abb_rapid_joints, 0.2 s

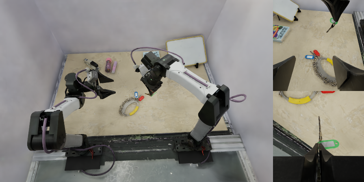R joints 38 98 93 -70 -7 -2, 252 -79 191, 13 26 -96, 67 -73 -11, 2. L joints -1 79 33 46 78 0, 288 132 219, 18 -98 -2, -98 -18 0, 74. Camera -149 13 879, 52 -2 -86, -4 -100 -1
T_ROB_R: MoveAbsJ [38.1,97.5,93.4,-70.0,-6.9,-2.4], vmax, fine, tool0;
T_ROB_R: g_MoveTo 1.8;
T_ROB_L: MoveAbsJ [-0.9,78.5,33.0,45.8,78.1,-0.5], vmax, fine, tool0;
T_ROB_L: g_MoveTo 74.4;

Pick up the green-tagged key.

T_ROB_R: MoveAbsJ [39.7,94.7,90.8,-65.0,-7.5,-17.1], vmax, fine, tool0;
T_ROB_R: g_MoveTo 0.0;
T_ROB_L: MoveAbsJ [-1.0,79.1,32.1,46.7,78.9,-0.4], vmax, fine, tool0;
T_ROB_L: g_MoveTo 74.9;
